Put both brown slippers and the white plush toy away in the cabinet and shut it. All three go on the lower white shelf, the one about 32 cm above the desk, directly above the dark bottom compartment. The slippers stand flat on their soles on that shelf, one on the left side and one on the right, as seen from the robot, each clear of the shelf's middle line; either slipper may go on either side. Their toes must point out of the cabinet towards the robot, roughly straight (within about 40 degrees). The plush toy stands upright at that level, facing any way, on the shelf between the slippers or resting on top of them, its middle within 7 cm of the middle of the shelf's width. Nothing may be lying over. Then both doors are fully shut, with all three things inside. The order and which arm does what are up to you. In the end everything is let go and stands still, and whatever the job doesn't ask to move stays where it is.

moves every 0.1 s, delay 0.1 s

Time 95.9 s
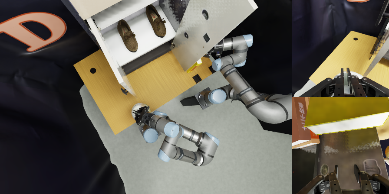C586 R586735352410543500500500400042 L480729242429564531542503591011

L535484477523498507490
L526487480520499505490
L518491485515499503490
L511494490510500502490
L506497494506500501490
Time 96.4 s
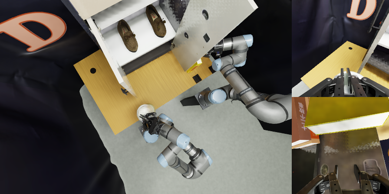C586 R586735352410543500500500400042 L490724235425551542541486590011

L503499497
hold
hold
hold
hold
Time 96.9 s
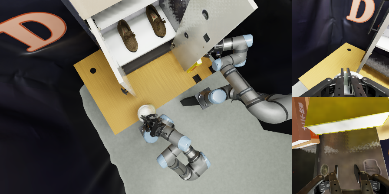C586 R586735352410543500500500400042 L491724234424549544541483590011

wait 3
L499499501499500500490
L499496503497502499490
L498491508494505498490
L497486515491509497490
L497482524487513497490
L498479535484517497490
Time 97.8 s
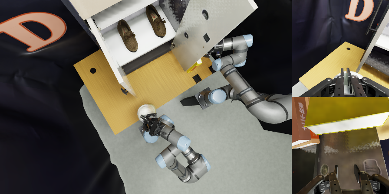C586 R586735352410543500500500400042 L491722236426551544544486589011

L502477548481520498490
L508478562479523500490
L517480575478524503490
L530483587478526507490
L543488593479526510490
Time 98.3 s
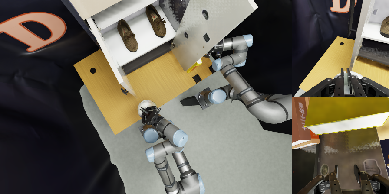C586 R586735352410543500500500400042 L492716250437561548561501579011

L556494593480526512490
L564499587483524513490
L568503577485522513490
L563506563489518511490
L551506546492514509490
